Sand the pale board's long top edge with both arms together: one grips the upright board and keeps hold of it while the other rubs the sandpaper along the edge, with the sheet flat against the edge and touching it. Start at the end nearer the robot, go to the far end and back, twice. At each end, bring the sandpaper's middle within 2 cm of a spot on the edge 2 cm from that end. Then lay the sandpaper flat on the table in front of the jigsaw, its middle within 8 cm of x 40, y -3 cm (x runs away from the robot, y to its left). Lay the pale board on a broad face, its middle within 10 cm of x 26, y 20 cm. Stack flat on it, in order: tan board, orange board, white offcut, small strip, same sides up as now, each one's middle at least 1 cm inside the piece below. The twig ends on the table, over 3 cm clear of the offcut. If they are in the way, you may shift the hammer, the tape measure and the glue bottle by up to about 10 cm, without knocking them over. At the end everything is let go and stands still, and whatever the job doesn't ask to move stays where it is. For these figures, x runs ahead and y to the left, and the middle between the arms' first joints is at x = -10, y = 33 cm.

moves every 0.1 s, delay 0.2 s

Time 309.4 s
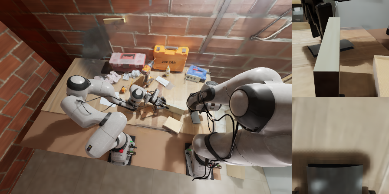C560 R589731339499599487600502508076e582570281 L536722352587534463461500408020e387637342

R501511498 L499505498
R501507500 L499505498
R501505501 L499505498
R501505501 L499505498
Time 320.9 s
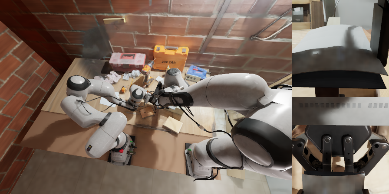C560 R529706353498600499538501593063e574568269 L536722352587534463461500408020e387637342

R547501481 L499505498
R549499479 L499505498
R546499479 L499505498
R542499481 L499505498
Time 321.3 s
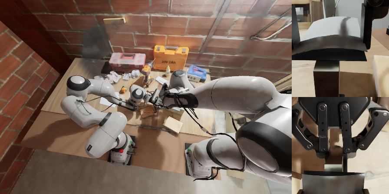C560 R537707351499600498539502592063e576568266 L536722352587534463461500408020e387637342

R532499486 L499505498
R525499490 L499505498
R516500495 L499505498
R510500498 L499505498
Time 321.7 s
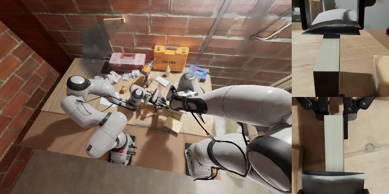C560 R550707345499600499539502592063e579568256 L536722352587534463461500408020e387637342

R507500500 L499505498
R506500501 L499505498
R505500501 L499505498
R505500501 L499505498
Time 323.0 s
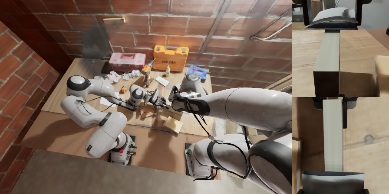C560 R553707344499600499539501592063e580569254 L536722352587534463461500408020e387637342

L499505498
L499505498
L499505498
L499505498
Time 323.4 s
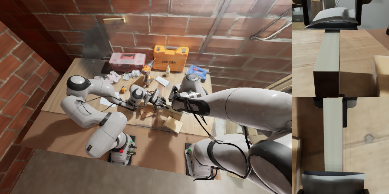C560 R553707344500600499539501592063e580569254 L536722352587534463461500408020e387637342

R502492501 L499505498
R505483501500502500490 L499505498
R516477507499507499490 L499505498
R525473515499512499490 L499505498
R541479529499521498490 L499505498
R552487540498529498490 L499505498
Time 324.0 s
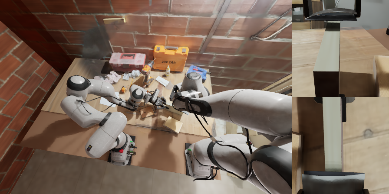C560 R555705343500600498540502592063e580569251 L536722352587534463461500408020e387637342

R561499549497535498490 L499505498
R565509555495538498490 L499505498
R564524559494537499490 L501497498496499504490
R563536560493536499490 L503489498492498508490
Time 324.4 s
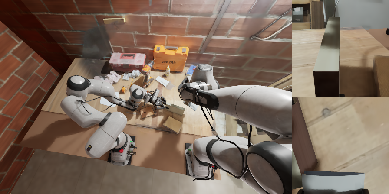C560 R572697353503600499564498576063e579569252 L536722352587534463461500408020e387637342

R561550560492533500490 L506485498486496513490
R560560559493531500490 L508482498482494517490
R557567557494528500490 L509480501480493520490
R556570555495526500490 L508480502479492523490
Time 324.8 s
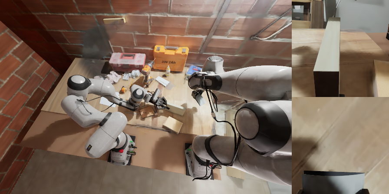C560 R591701367503600494587500549063e581569271 L537721351586534462463491408020e388636343

R547569547496522499490 L508482502477490524490
R539566541496518499490 L508483502476489525490
R524559530497512499490 L509485502474488525490
R514553522498508500490 L511487502473487525490
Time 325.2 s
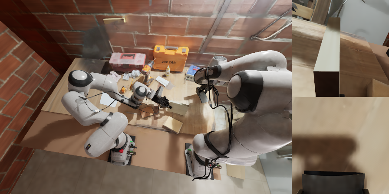C560 R607717379502599489597501526063e587575295 L541717351584538460474464410020e395627345

R506544515499505500490 L512488502471485524490
R502538511500504500490 L514488501470484523490e534461497
R501528508500503500490 L515488501470483522490
R501522507 L516489501470482520490
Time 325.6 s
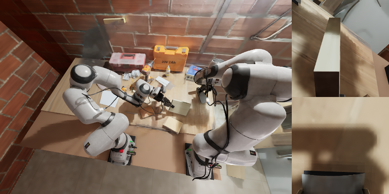C560 R612728384501599487598501520063e590581307 L545716350580544460496436423020e404617347

R501518507500502500520 L517490502470481519490
R501517507500502500520 L518491503471481518490
R501517507500502500520 L518493504472481517490
R501517506500502500514 L517495505474480516490
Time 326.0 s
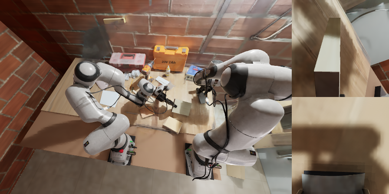C560 R612730384501599487598501519066e590582309 L550715350580545459520417448020e412613349

R501512505 L517499506476481514490e518493502
R500505504 L516501506478481513490
R500496502 L515501506480482511490
R499488502 L516500506482483509490
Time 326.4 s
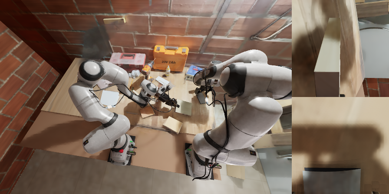C560 R612732385501599488598501518083e591583311 L554716350580545461537411473020e417612351

R497482498 L513498505487488506490
R494476493 L511497505492492504490
R492471489 L508495505495494502514
R490467487 L506496506497495501514
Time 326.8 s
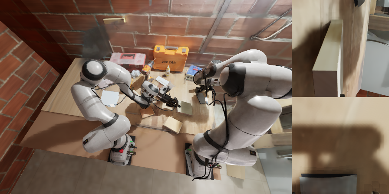C560 R613732387502599488598500518083e591584311 L557718350581546464548412495020e420613352

R485464483500501501496 L505498506498495501527
R481464477 L504499506498496501521
R478464472500500501491 L504499505498496501526
R476465469500500501495 L504499505498497500517
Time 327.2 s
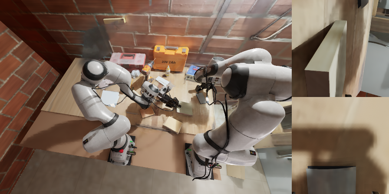C560 R612726387502599488598500518083e590581308 L557719350581546465548413497034e420614352

R472464467501500501491 L504499506499497500525
R470465464501500501495 L503499506499497500514
R468465462501500501491 L500498506499497499520
R468465461501500501495 L497497506500498499508
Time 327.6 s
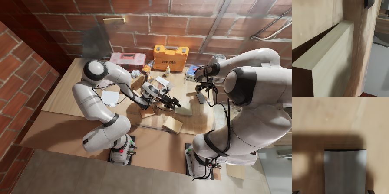C560 R607717383502599489598500518072e587576298 L556722350581547465550413499066e420615353

R468465460502500501491 L491494506500498499507
R468465460502500501495 L486492506
R468466460502501501490 L480485506
R468466460502501502495 L475480504
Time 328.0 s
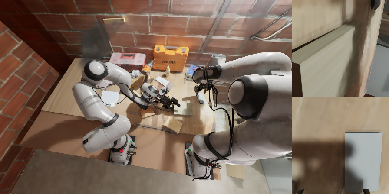C560 R601708375502600491598499519062e584571287 L554724350581547465550414500080e419616353

R468467461502501502490 L472470502e473471474
R469468462502500502495 L472461500502500501500e475460467
R469470463502500501490 L466451497505501507493
R470471464502500501495 L461446495506501514493
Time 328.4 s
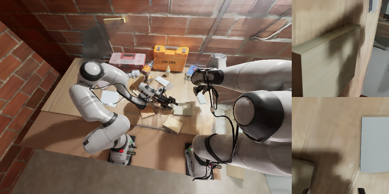C560 R594700368502600492598499518053e581569273 L549722352583544467548412502080e414614350

R472474466502500502493 L452446491509502525472
R475477469 L445453487512502535478
R477479471 L442470483513502541468
R478481473 L442490480512501544483e550415378
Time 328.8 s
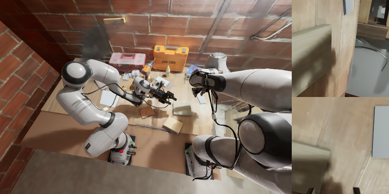C560 R587692361503600494598499519044e579568260 L544701355583548471549413498065e408599335

R482486478 L451511482508500536489e543446413
R486491482 L464519487503499526500e532470448
R490495485 L476520491499498515500
R491498487 L485516492497498509500
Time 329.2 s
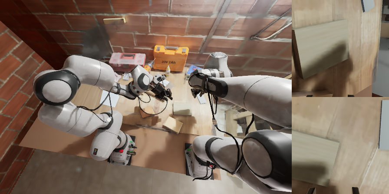C560 R584688357502600494598499519043e578569253 L534690353566571477570430486040e415577308

R492498488 L490513491497498506500
R492498489 L492511491497499506500
R493497490 L493511491497499506500
R495497493 L494509493497499505500
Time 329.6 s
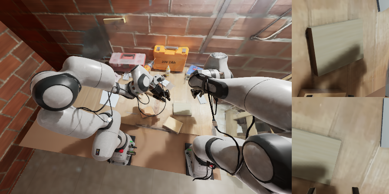C560 R583687355502600494598500519043e578569250 L530693352560577478576437486040e418574303

R497497496 L496507496499499504500
R499498498 L497505499500500503500
L499503500
hold
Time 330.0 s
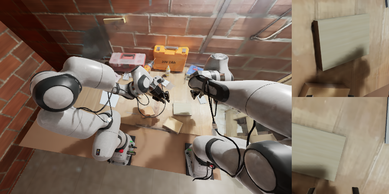C560 R582686353501600495598500519043e578570247 L528694350558579477578439488040e419574302

R500502502
R500502502 L501498502
R500502502 L501498502
R500502502 L501497502
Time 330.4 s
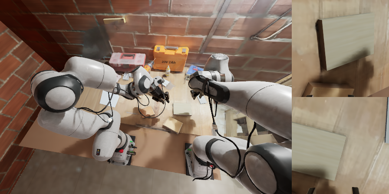C560 R581686353501600495598500519043e578570246 L528696350556580477580441488040e421573301

R500502502 L501498502
R500502502 L501498501
R500502502
R500502502
R500502502
R500501502
R500500503
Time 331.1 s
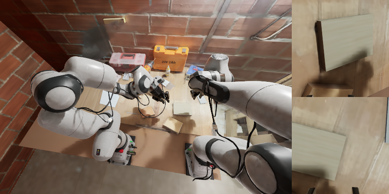C560 R581686353501600495598500519043e578570247 L528695350556580477579440488040e421573301

R500499503
R501499503
R501499503
R501499502
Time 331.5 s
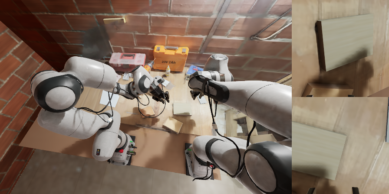C560 R581687353501600494598500519043e578570247 L528695350556580477579440488040e421573301

hold
hold
hold
hold
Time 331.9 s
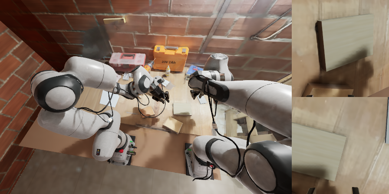C560 R581687353501600494598500519043e578570248 L528695350556580477579440488040e421573301

R492506495497505499492 L501502487504502504500
R484511490493510499492 L502505474508504509500
R473520483488517499486 L502511456514506515500
R466526477484522500493 L501516445519506519500
R460531474480525501491 L499523436524507521500
R458535473478527501500 L496528432527508522500
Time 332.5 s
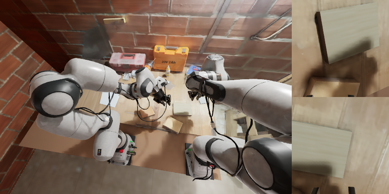C560 R577690350500599489600501509032e577569251 L530696342547586480583450478040e422572297

R456538473477528502500 L495534432528508522500
R456541473477528503500 L495538434529508522500
R459542474479527504500 L497542440528508520500
R462542476480525505500 L499544444525508518500
